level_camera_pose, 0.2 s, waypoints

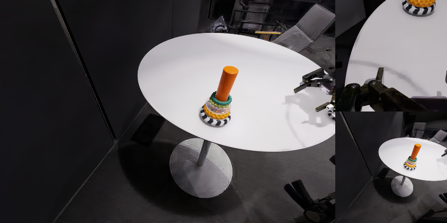R 454 362 393, -79 59 -17, -22 -1 98, 88. Camera 431, 0 73 69, 100 0 0
R614590348421559483478499598088

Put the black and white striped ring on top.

R623591347421557480476500597088
